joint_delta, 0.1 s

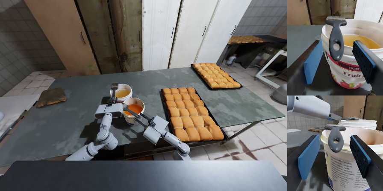R joints -101 96 71 -86 101 36 -114, 420 28 173, 59 80 3, 80 -59 1, 42. L joints -90 -95 146 -98 72 66 -71, 566 229 196, 97 11 -23, 11 -99 1, 43. Torso joints 283. Base. Camera 60 0 743, 71 0 -71, 0 -100 0

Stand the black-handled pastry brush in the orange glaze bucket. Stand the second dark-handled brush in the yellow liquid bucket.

R501503501506504502493499 L500500499504501498496499 B500500500
